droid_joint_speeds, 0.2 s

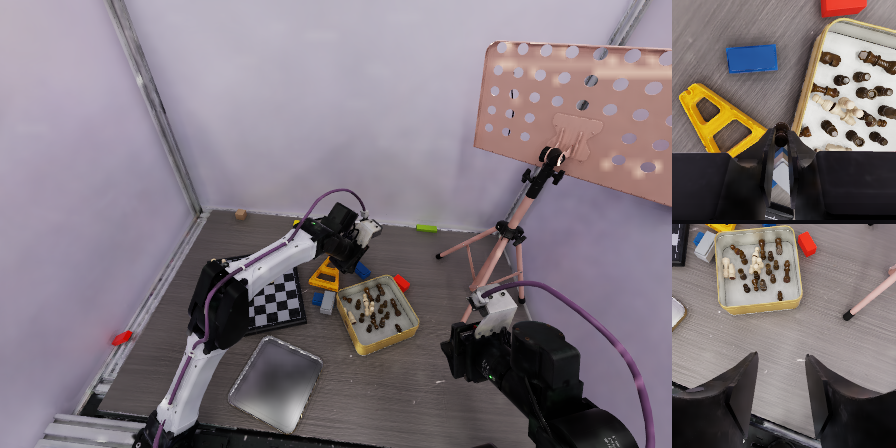R joints 18 35 59 -55 -2 -1, 183 -239 266, 80 29 -52, 34 -94 0, 45. L joints -35 130 119 -42 10 11, 449 -35 119, 39 -48 -78, -76 -65 2, 12. Camera -89 -22 828, 71 5 -71, 9 -100 3

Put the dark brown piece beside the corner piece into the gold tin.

[0.00, 0.00, 0.00, 0.00, 0.00, 0.00, 0.48, -0.22, 0.02, 0.02, 0.04, -0.01, -0.02, 1.00]
